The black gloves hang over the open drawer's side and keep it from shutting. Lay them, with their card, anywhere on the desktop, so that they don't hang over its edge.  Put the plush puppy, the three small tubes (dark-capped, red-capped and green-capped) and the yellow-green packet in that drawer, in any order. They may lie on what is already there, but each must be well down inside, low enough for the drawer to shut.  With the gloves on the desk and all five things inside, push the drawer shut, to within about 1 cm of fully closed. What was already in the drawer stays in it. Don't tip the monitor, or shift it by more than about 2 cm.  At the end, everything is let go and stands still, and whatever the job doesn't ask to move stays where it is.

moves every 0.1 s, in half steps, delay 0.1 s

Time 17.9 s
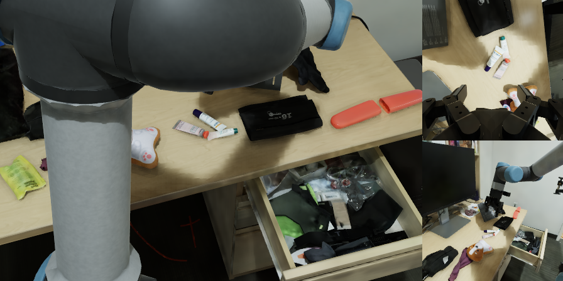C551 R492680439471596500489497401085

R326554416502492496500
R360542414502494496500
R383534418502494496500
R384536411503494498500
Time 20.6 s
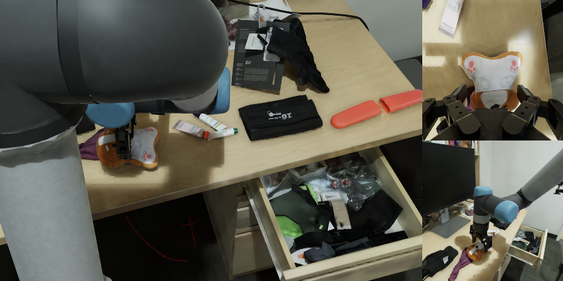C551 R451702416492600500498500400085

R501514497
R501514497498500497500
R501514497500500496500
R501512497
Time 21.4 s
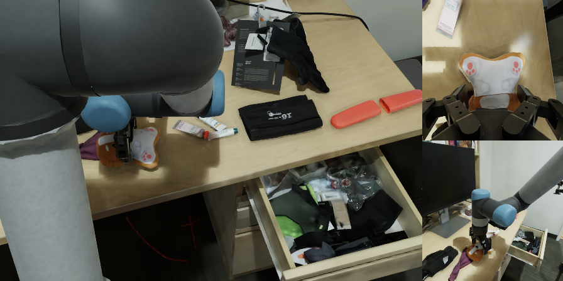C551 R451705416497600500498500400085

R501510497
R500510496499500498500
R502510496
R501512495498500497500
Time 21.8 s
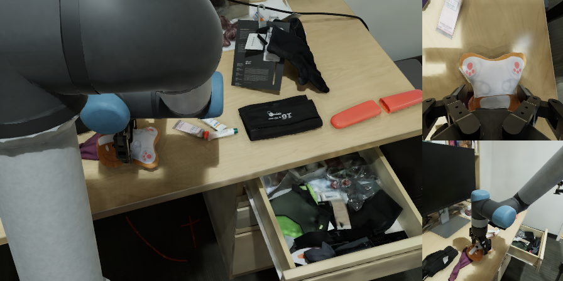C551 R451706416498600501498501400085

R502512496
R502510496498502497500
R501508497
R501506497
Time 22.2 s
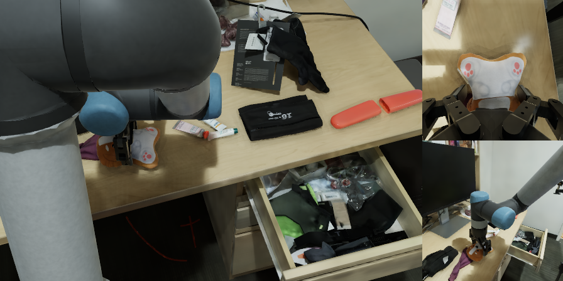C551 R451707416499600500498500400085

R501506497
R502504499
R502504499
R501504497
hold
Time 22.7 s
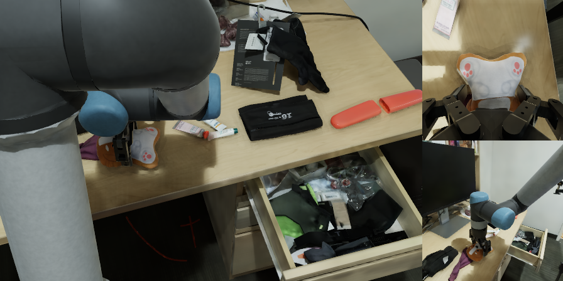C551 R451708416500600500498500400085

hold
hold
hold
R500500500500500500460
R500500500500500500460
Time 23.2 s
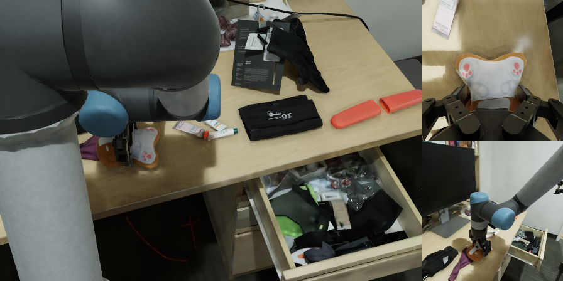C551 R451708416500600500498500400084

R500498500500500500460
R502498499500500500460
R502498499500500500460
R500498500500500500460
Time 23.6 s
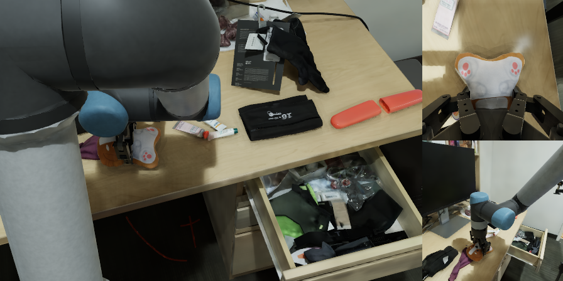C551 R452708416500600500498500400056

R501486502500500500460
R501472502
R504446495
R508430490502502499490
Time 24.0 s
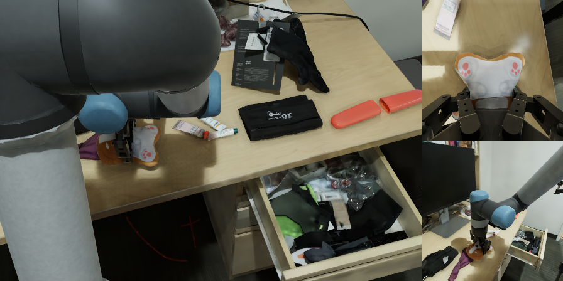C551 R452705415500600499498499400056

R531420463502518499490
R552422439502536499490
R567424418500548500490
R567426418502548499490
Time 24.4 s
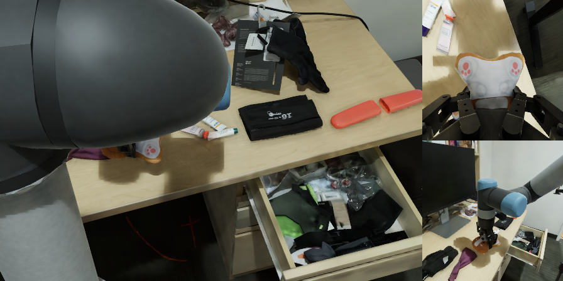C551 R458692407500600499484499401056

R568430415500546500490
R567430413502546499490
R567430413501546502490
R567430413502546499490
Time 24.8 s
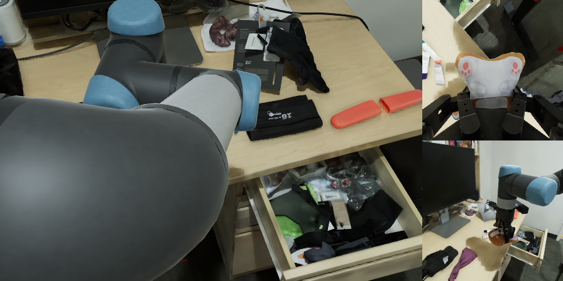C551 R470679392500600499456500410056

R567432413500546500490
R567432413500546500490
R543456444501530502490
R519480477500514500490
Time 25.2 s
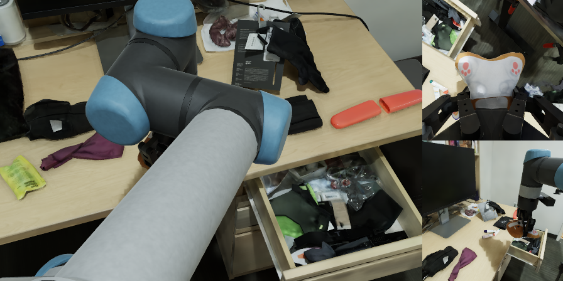C551 R482667376500600500433500426056

hold
hold
hold
hold
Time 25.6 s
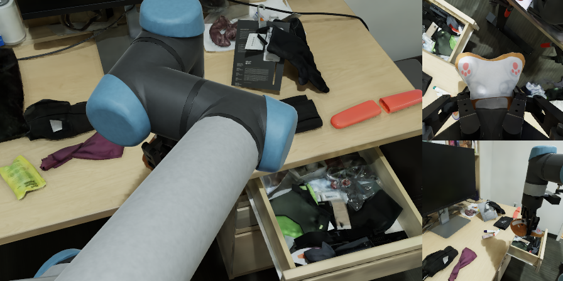C551 R483666375500600499431500428056

R514506508500504500490
R551522530500514500490
R604546552500528500490
R655572563500542500490
R690590552500550500490
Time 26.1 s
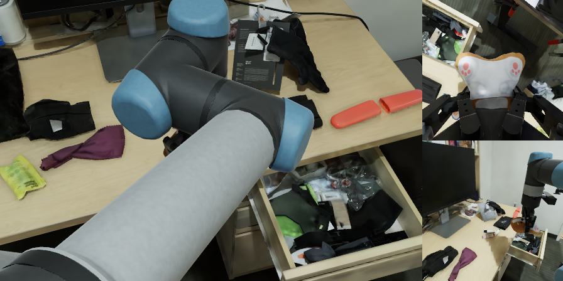C551 R495671381500600500423500436056

R702602530500552500490
R690600505500548500490
R657588490500540500490
R603558485500526500490
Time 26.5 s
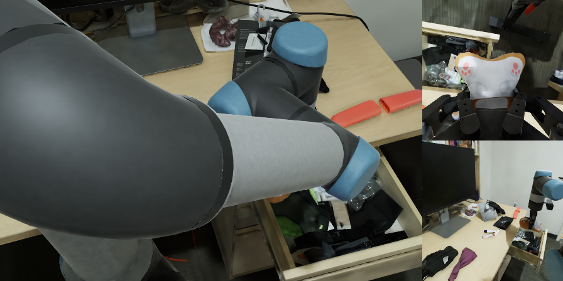C551 R529688386500600499407500463056

R549526492502512499490
R513506499
hold
hold
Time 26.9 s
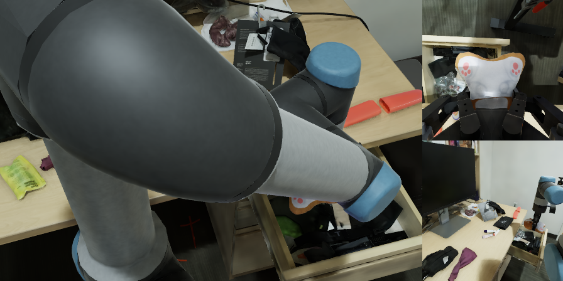C551 R538694384500600500405500470056

hold
R507510503
R522536513
R540574525
R555612533
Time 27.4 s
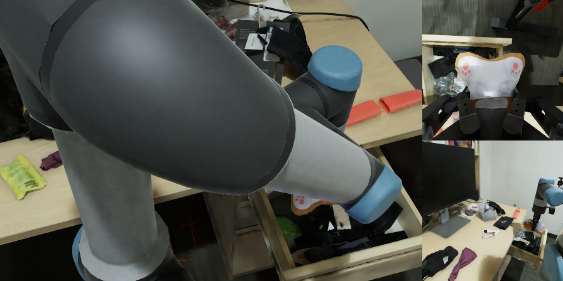C551 R540698386500600500404500470056

R556638532
R549650524
R537644515
R525622506
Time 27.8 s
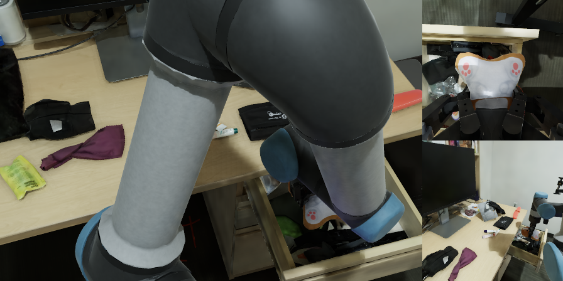C551 R549722391500600500404500470056

R513582502
R505538501
R503508501
hold
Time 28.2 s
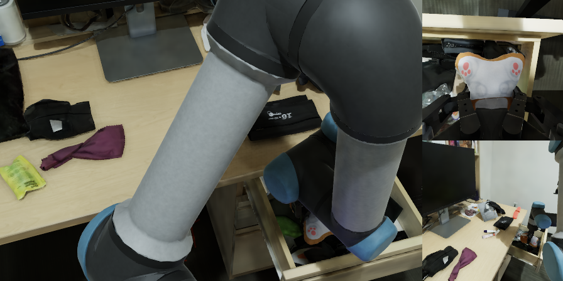C551 R551736391500600500404500470056

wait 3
R498508508
R496516516
R493524523
R491524524
R491524524
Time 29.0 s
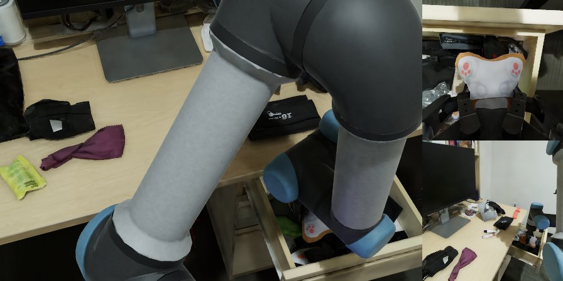C551 R551738394500600500404500471056

R493522523
R493520520
R494514513
R495514510
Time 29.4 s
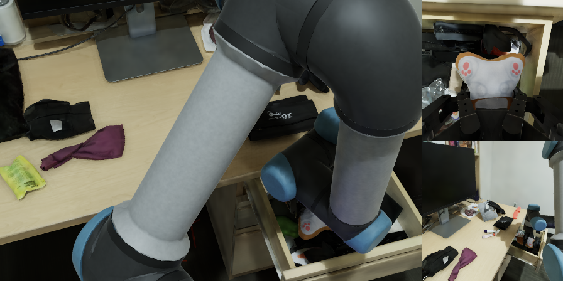C551 R550742397500600500404500471056

R496516509
R495520510
R495518508
R495516508
